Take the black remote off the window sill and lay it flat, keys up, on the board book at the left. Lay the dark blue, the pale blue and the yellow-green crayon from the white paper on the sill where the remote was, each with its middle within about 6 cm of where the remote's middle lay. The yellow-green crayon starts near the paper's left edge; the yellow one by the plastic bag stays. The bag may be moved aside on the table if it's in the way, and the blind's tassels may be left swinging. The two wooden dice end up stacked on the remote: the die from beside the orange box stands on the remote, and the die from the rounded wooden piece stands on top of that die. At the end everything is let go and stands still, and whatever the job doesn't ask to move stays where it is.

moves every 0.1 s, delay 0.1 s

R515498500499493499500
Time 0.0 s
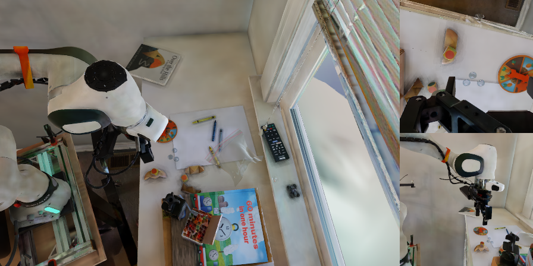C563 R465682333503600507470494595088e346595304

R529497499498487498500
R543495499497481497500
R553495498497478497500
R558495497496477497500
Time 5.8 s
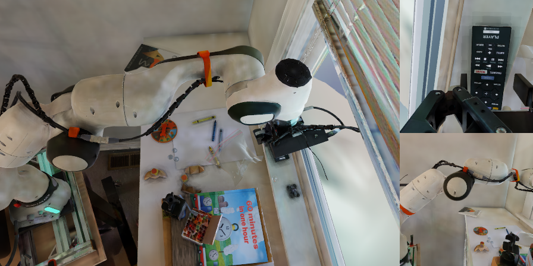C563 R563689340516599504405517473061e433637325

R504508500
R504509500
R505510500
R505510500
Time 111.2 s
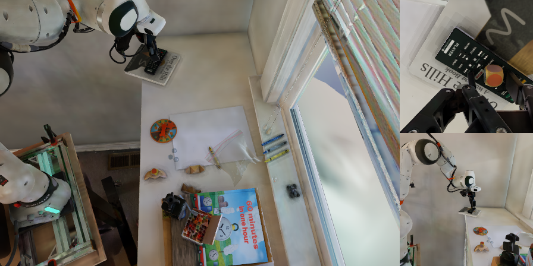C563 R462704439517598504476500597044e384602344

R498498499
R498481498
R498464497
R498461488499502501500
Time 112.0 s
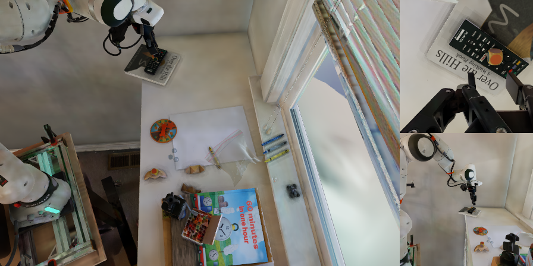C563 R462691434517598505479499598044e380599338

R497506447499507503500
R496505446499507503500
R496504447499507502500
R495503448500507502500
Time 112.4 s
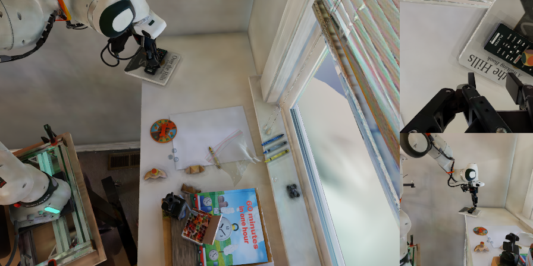C563 R464691420515599503486499599044e377596331

R495503448500507502500
R495503449501506502500
R496503449501506502500
R496503449501507502500
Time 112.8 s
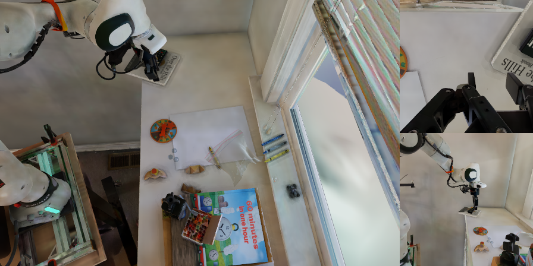C563 R464692406512599501492500600044e373594324

R497502450501507502500
R497502451501507501500
R497502451501507501500
R497502451501507501500
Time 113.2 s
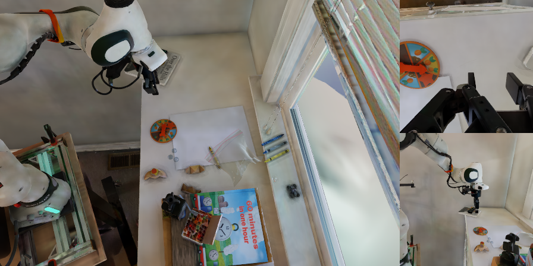C563 R465693391510599501500499600044e369593317

R497502451501507502500
R498502451500506502495
R497502450500506502495
R497502450500507502495
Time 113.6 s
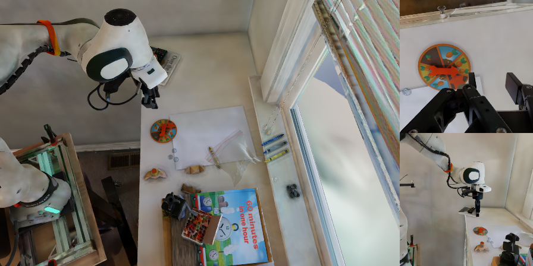C563 R466693377508600501507499600041e365593312

R496502450500507502500
R497501450500507502500
R497501449499507502500
R497501449499507502500
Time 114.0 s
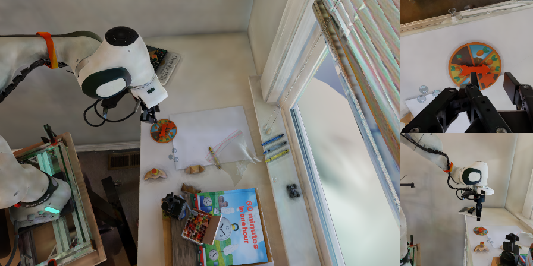C563 R466694363506600501514498599038e361593307

R497501449498507502500
R498501448498506502500
R499501448498506502500
R499502447498506501500
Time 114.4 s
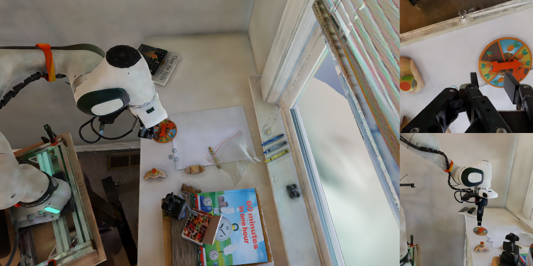C563 R467694349503600502521497598038e358593304

R499503446497506501500
R498502460497504501500
R498503463497504501500
R499503466496504501500
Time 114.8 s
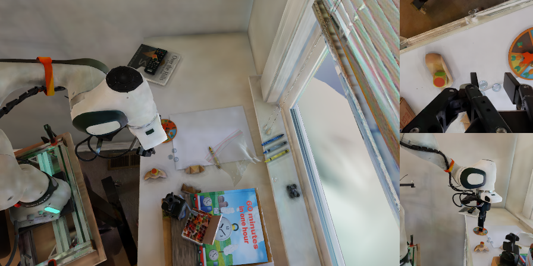C563 R467695337502600503527497596038e356594302

R499503466496504501500
R499502472496503501500
R499502475496502501500
R499502477496502500500
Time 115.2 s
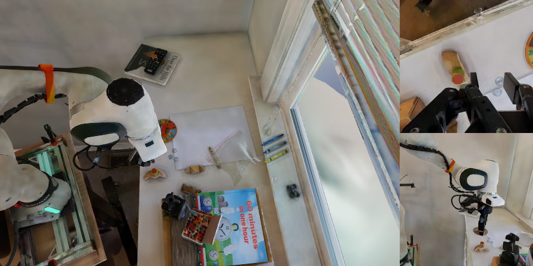C563 R467696330501600503531497595038e355594302

R499502478496502500500
R499502478497501500500
R500502480497501500500
R500501480497501500500
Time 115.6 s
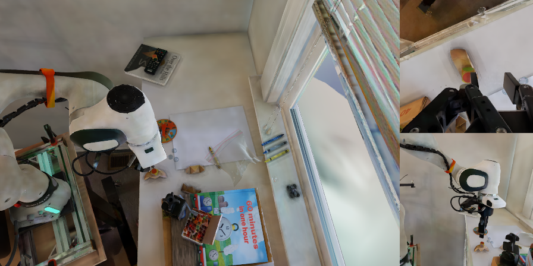C563 R467697326500600503533497595038e355594301

R500501481497501500500
R500501482496501500500
R500501484496501500500
R500501487496501500500
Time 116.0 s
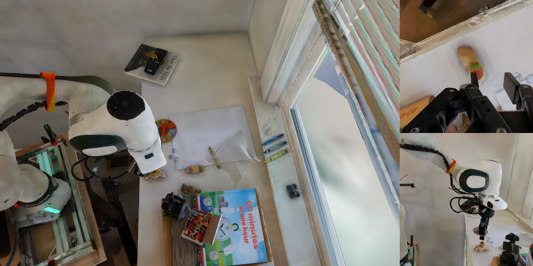C563 R468697323500600503534497594038e355594301

R500501489496500500500
R500501490496500500500
R500501490496500500500
R500500490496500500500
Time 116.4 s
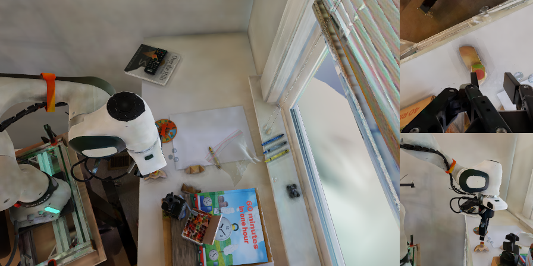C563 R468698322500600502534498594038e355594301

R500500492
R499500495
R499500498
hold
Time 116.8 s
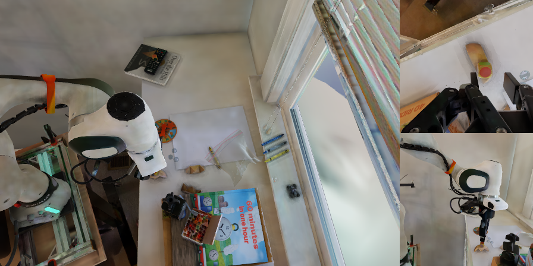C563 R468698320500600500533500594038e355594301

hold
hold
hold
R500503501501493500500
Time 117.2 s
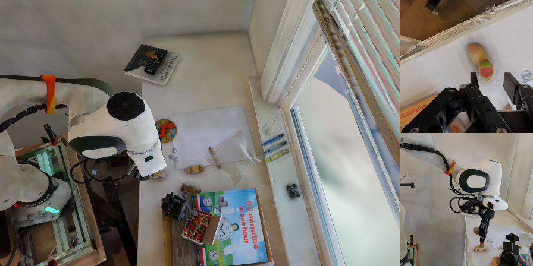C563 R467698320500600499534501594038e355594301

R499507501501485500500
R499510501501478500500
R499513501501475500500
R502514501501480499500
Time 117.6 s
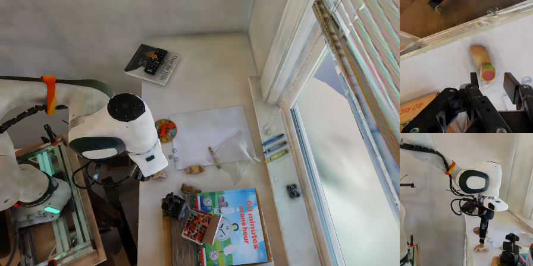C563 R466699320499600499523501597038e355594301

R504515502501486498500
R505514502501491498500
R506514502501494498500
R506514502501495498500
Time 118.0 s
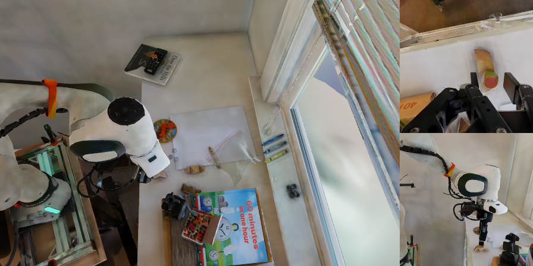C563 R465702319498600499512501599038e355594300

R507514502501495498500
R507513502501495498500
R507510502501496498500
R507507501501497498500
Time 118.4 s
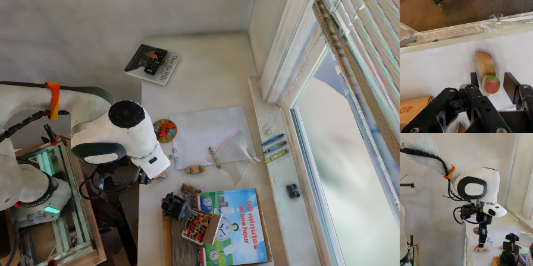C563 R465705319499600499510501599038e356594301

R507505501501497498500
R507504501501497498500
R507504502501497498500
R507504502501497498500
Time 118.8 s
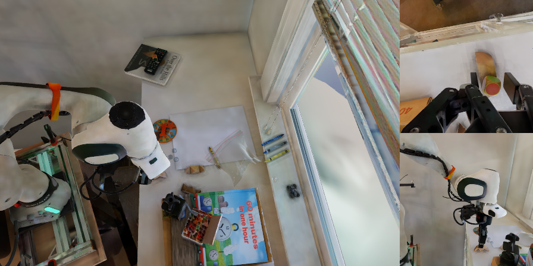C563 R465706319499600499510501600038e356594301

R506504501501497499500
R504503501
R502501501
hold
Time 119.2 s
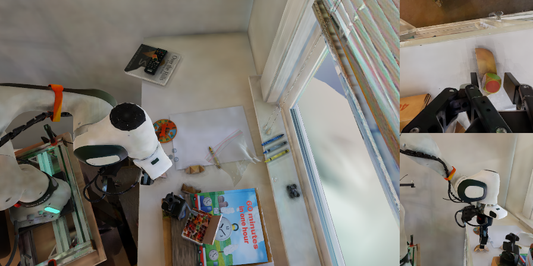C563 R467707320500600500507500600038e357594301

R501499501
R501498501
R501498501
R500498501
R500498501
R500498501
R500498501
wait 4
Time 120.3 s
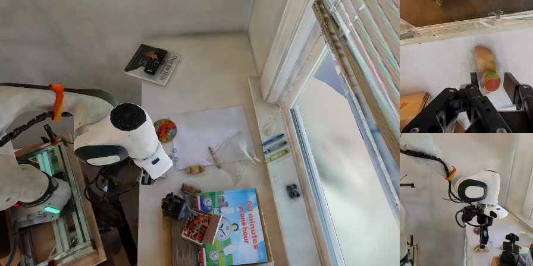C563 R467707320501600500507500600038e358594301

hold
R499500500500500501462
R499500500500500501462
R499500500500500501464
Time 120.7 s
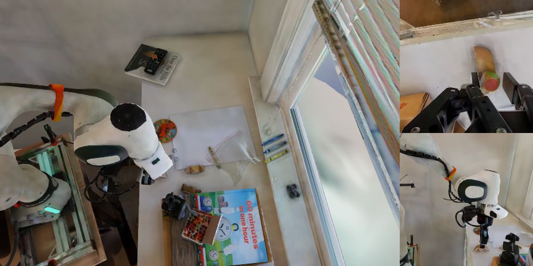C563 R467707320500600500507500600031e358594301

R499500499499500500474
R499500499499500500481
R499500499499500500481
R499500499499500500481
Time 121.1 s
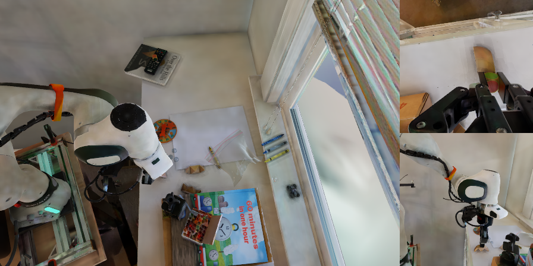C563 R467707320500600500507500600019e358594301

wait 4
R500485501
R500471503
R500467512500499500490
R500468520
R499479532500499499490
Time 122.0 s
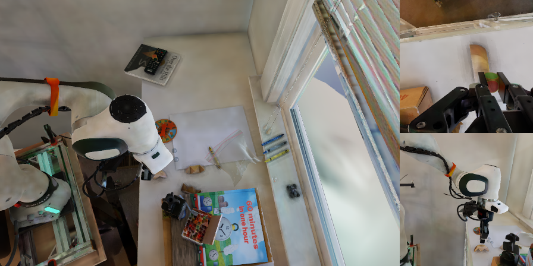C563 R467700322500600500505501600019e356594301

R498489542501498500490
R498495549
R498498551501498501490
R500499550501498501490
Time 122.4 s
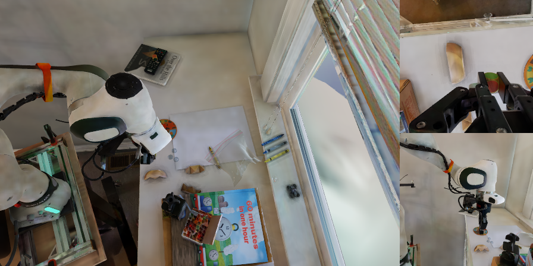C563 R466696333501600499501501600019e355594301

R501500550
R502500550501499501490
R503500550501499501490
R503500551501498501490
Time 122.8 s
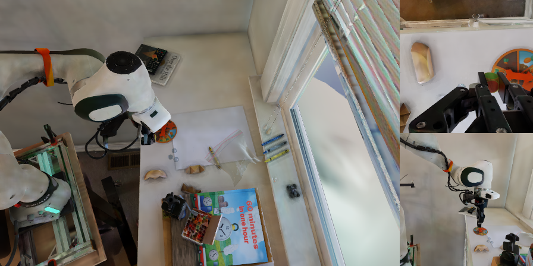C563 R465695347501600499496501600019e357593304

R503500551
R503500551501499502490
R503500551501499502490
R503501551501498502490
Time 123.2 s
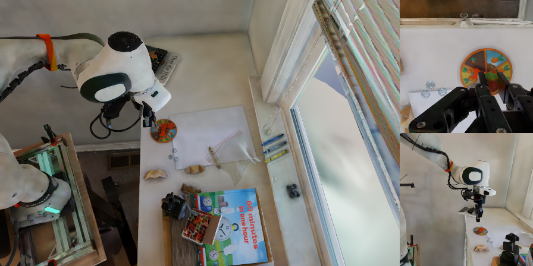C563 R464694361502600499492501600019e361593308

R503501551501498502490
R503501551501498502490
R503501552
R503501552500499502490
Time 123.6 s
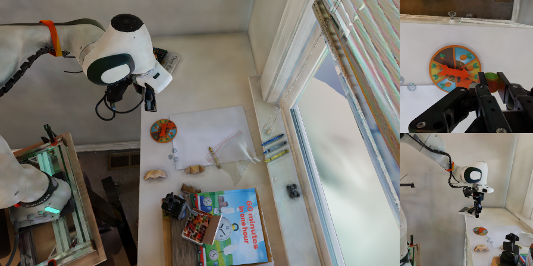C563 R464693375502600500487501599019e365593313

R502501552500499502490
R502501552500498502490
R503501553
R503501553501499502490
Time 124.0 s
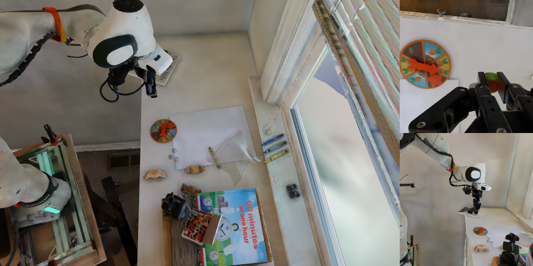C563 R463692389502600499483501599019e370593319

R503501553501499502490
R503502553501498502490
R503502553
R503503553501499502490
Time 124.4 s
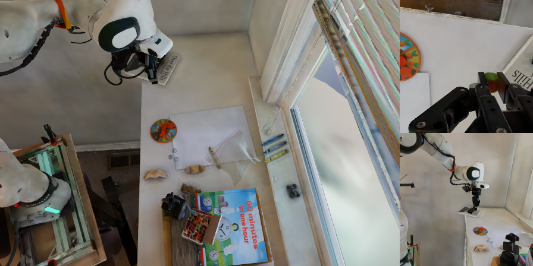C563 R463691403502600499479501598019e375595325

R502503553500499502490
R502504554500499502490
R503505554
R503506551
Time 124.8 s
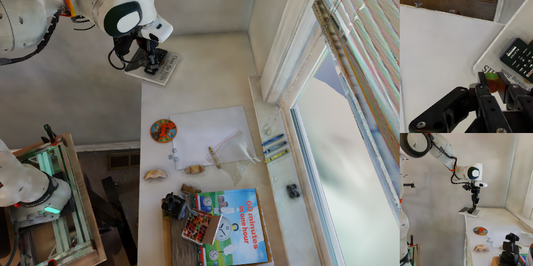C563 R462691417502600500475501597019e379597332

R504507546
R504507539
R505507528
R504506523
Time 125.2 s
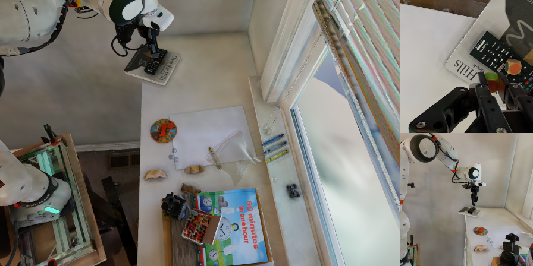C563 R462691429501600500474501597019e384600339

R504506520
R502505519
R502506518
R501506517
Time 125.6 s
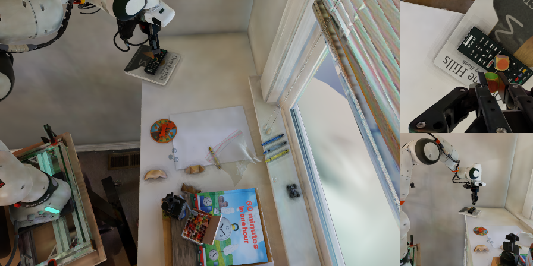C563 R462691434501600500475500597019e386602342

R502506515
R502506515
R502506514
R501506511
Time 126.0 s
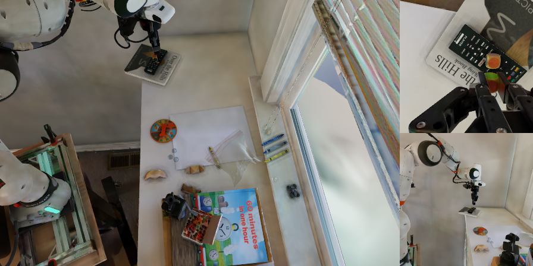C563 R462692437501600500475500597019e387603344

R501506509
R501506506
R502505505
R501505504
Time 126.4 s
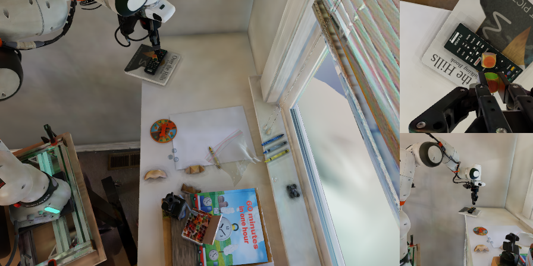C563 R462692438501600500475500597019e388604345

R501505504
R501505504
R501504503
R501502502
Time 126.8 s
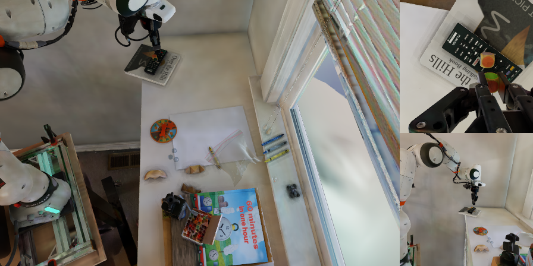C563 R462693439500600500476500597019e388605346

hold
hold
hold
hold
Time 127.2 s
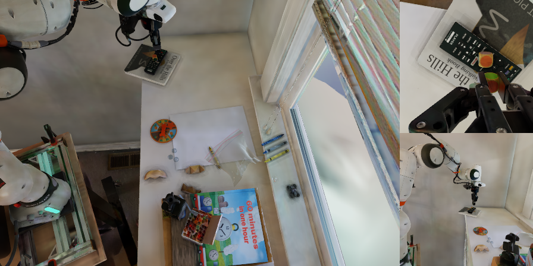C563 R462693440500600499477501597019e389605347

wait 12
R495503498
R491506497
R488508496
R489508496
R491508497
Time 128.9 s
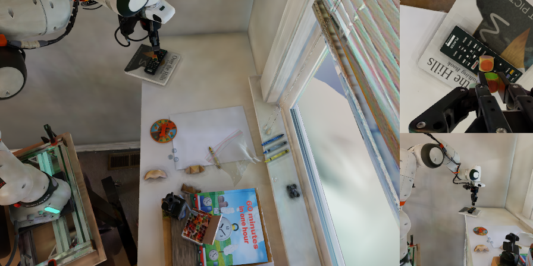C563 R461694439500600498476501597019e388605347

R494508498502500499490
R496510499
R496511500
R497509501
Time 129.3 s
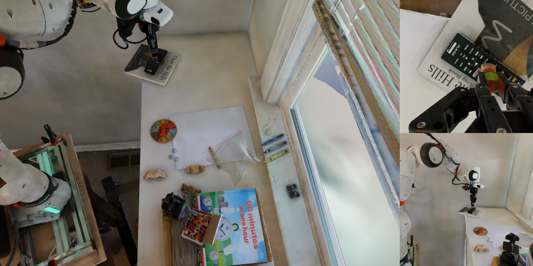C563 R459696438499600498476502597019e388605346

R498506501
R499503502
R499501502
R499501502
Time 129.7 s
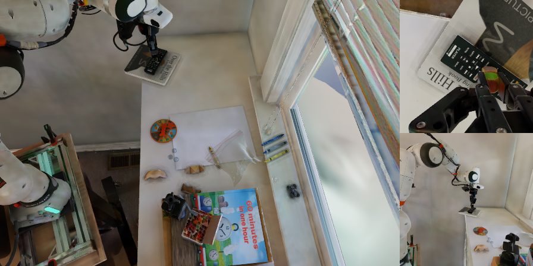C563 R459698438499600498476502597019e388605346

R499501502
R499501501
R498501500
hold
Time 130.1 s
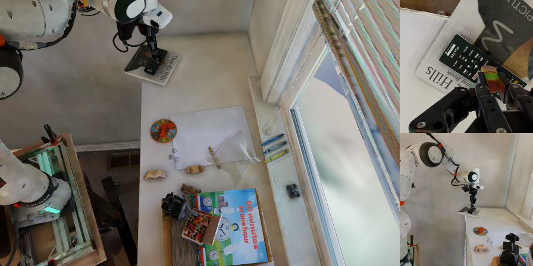C563 R459698438500600499476501597019e387604346

hold
hold
hold
hold
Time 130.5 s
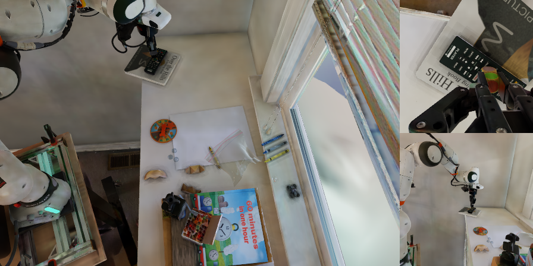C563 R458698438501600500476500597019e387604345

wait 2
R501500501500500501521
R501500501500500501521
R501500501500500501521
R501500500500500500514
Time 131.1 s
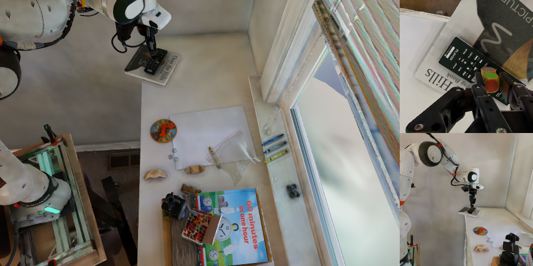C563 R458698438500600500476500597031e387604345

R502500500
hold
hold
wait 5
R501482501500499500511
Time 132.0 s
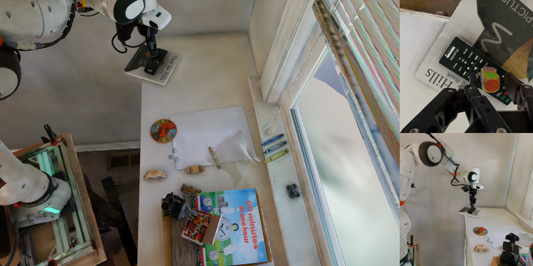C563 R458698438500600500476500597040e387604345

R501463501500499500511
R500446500499499500540
R499434498499499500537
R498449497499499500536
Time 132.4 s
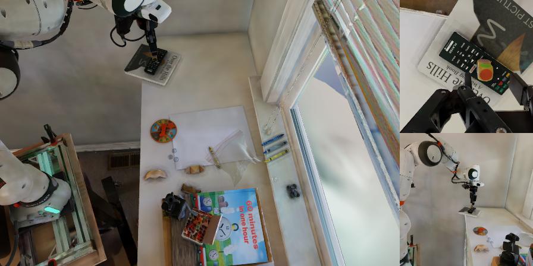C563 R459690439500600501476499597056e386603344

R498469496499499501527
R498488496499499501518
R499498496498499501509
R499501497
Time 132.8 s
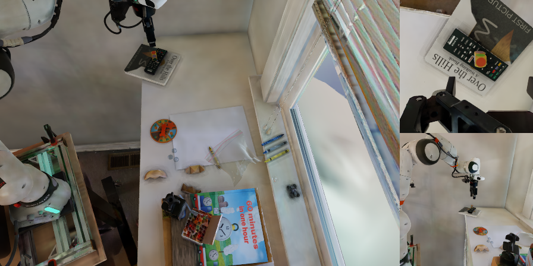C563 R459679439501600501476499597088e385602343

R499500497
hold
hold
hold
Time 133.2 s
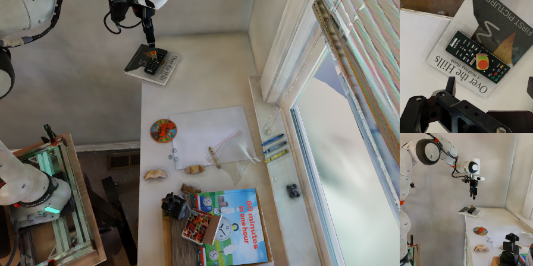C563 R458680438500600500476500597088e385602343

hold
hold
hold
hold
